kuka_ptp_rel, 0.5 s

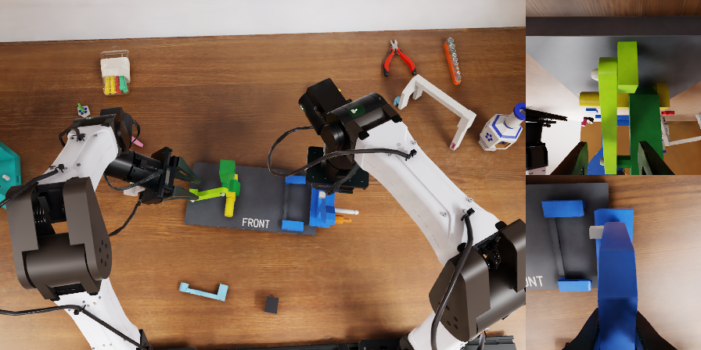R joints 26 103 88 -75 0 34, 304 -105 149, 0 1 -100, -15 -99 -1, 16. L joints 4 116 78 -65 48 -71, 331 153 80, -11 -76 -64, 99 -14 0, 32. Camera 33 35 906, 36 -2 -93, -4 -100 1

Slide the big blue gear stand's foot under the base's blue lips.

R: PTP_REL {A1 0.78, A2 0.84, A3 -2.01, A4 2.75, A5 -0.06, A6 -0.15}
R: GRIP(1.0)
L: GRIP(32.8)
